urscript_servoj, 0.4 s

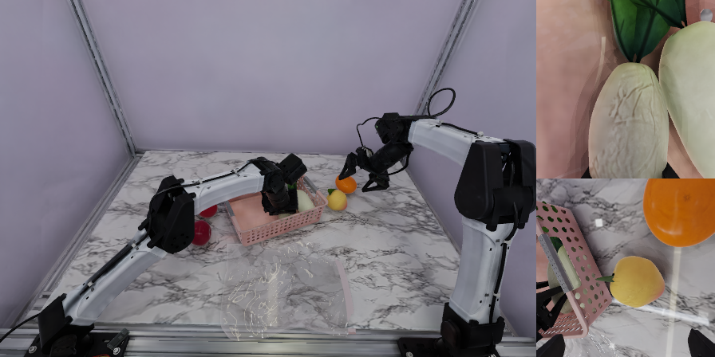R joints 7 117 102 -61 -27 15, 430 -270 126, 15 47 -87, -4 -88 -48, 92. L joints -51 155 145 -57 -5 -48, 397 -63 23, 33 -25 -91, -7 -97 24, 37. Camera -174 3 648, 76 -1 -65, 1 -100 2
servoj([0.1267, 2.0440, 1.7746, -1.0733, -0.4640, 0.2569]) # right
rq_move(2) # right
servoj([-0.8831, 2.7136, 2.5367, -0.9865, -0.0884, -0.8406]) # left
rq_move(154) # left

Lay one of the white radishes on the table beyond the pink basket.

rq_move(0) # right
servoj([-0.8767, 2.6291, 2.4723, -0.9494, -0.0856, -0.8350]) # left
rq_move(165) # left
